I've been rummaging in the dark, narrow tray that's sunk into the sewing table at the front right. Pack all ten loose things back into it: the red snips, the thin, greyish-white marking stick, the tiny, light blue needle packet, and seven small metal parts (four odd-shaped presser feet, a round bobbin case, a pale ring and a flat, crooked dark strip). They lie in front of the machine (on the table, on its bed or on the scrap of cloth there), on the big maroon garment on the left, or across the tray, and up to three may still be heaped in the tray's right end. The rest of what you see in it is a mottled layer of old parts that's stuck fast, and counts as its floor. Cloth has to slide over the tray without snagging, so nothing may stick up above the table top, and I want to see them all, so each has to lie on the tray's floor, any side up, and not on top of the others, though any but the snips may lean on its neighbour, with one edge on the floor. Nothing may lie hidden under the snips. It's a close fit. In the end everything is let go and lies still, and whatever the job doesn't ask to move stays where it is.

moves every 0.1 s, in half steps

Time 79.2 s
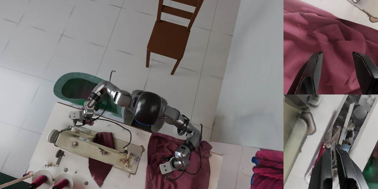C577 R401794274454587483489514598006e444754319 L532772205449585486470497595040e576747245

R391516520495534504495e476514442
R420520510497524503495e484520442
R457514508501512502495
R474500511503506503495
R488490503
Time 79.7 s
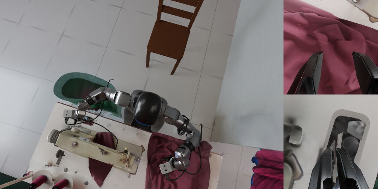C577 R389799276452587489503514599006e441756311 L532772205449585486470497595040e576747245

R490486494
R490486494
R492488494
R493492498
R495494497
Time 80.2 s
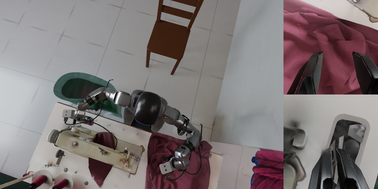C577 R388797275451586488503515599006e441756311 L532772205449585486470497595040e576747245

R498496499
hold
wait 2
R498502501490506501508
R494504502480510501500
R494506502476512503500
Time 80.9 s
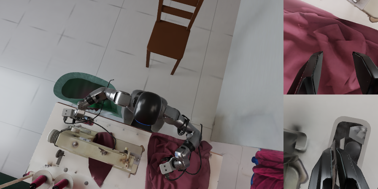C577 R387797275450585484506523597007e442757311 L532772205449585486470497595040e576747245

R496504499480510501500e518524497
R498510499488506501500e516522491
R498516501
R499522504
R502526501
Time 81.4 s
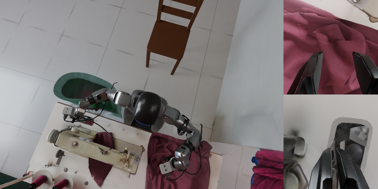C577 R386799275448583479510530595007e444760311 L532772205449585486470497595040e576747245

R504520499
R505512496
R507508496499498498514
R507508496
R507508496499498498496
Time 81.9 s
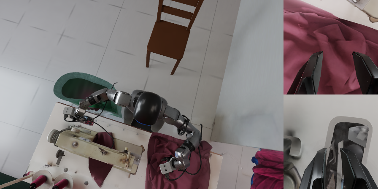C577 R386801275448583480510530595016e444760310 L532772205449585486470497595040e576747245

R505506496499498498492
R506504498
R504504499
hold
hold
R502472499
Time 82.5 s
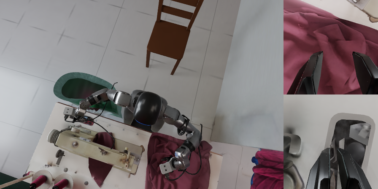C577 R386801275448583480510529595010e445761310 L532772205449585486470497595040e576747245

R504444499500498500500
R547440489504484501500
R586452480511470501500e537530513
R618472469513460503519e555542510
R621478471516458506519
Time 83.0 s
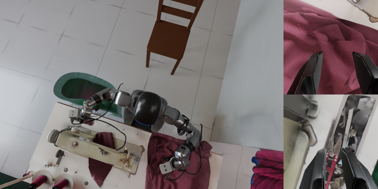C577 R402794272453585477494523597023e451764313 L532772205449585486470497595040e576747245

R623482472517456508511
R630490468516454506500
R634496467516454506500
R635498469517454508500
R619500473514460506500e517498518
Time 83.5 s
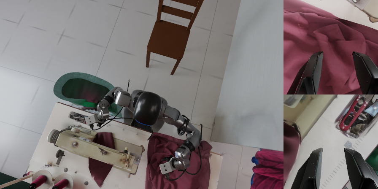C577 R431792266457586472461511592029e460768315 L532772205449585486470497595040e576747245

R600502478512466507500e478474531
R576504483509476504500
R565508486506484500500
R546510493503490497500
R533508499e473480499
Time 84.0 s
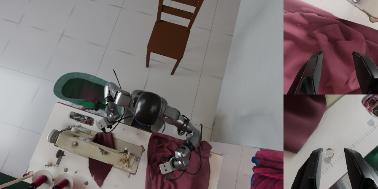C577 R444793263459586471446503584029e452762319 L532772205449585486470497595040e576747245

R521506500
R508504500
R504502499
hold
hold
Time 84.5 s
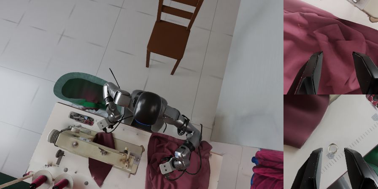C577 R446793263460587471446503584029e450761319 L532772205449585486470497595040e576747245

hold
R498516501
R496530499502500501500
R496538501
R499540502
R499526502
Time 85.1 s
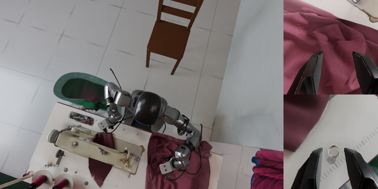C577 R445799263459587472447503584029e452762319 L532772205449585486470497595040e576747245

R501514504
R501506504500500500472
R501504504500500500472
R501502502502500499485
R503502503502500499486
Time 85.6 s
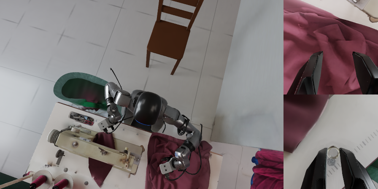C577 R445799263459586471446502584016e452761320 L532772205449585486470497595040e576747245

R503504503501500498486
R493478504
R483452507502500499490
R436450518500498506490
R397466526498496509490
R368482533499496513490
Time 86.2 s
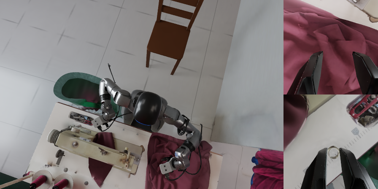C577 R436794268457586474445498583016e447753323 L532772205449585486470497595040e576747245

R358486525497496511490
R354488526496498514490
R351488531497498513490
R348488534499498517490
R344488537499496517490e478484479
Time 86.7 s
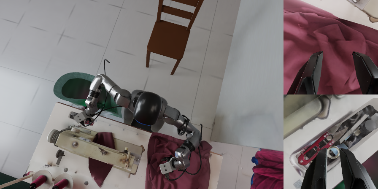C577 R404795275453583472441494581016e441741325 L532772205449585486470497595040e576747245

R353498532500498516490e476498467
R361504528500498516490
R392512522503498512490
R420516520505500509490
R454508513504502507490
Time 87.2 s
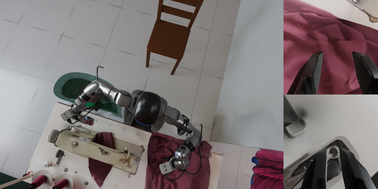C577 R382798279448580470440491579016e436742316 L532772205449585486470497595040e576747245

R474498509502502506490
R485490506
R487486499
R487486497
R487486497
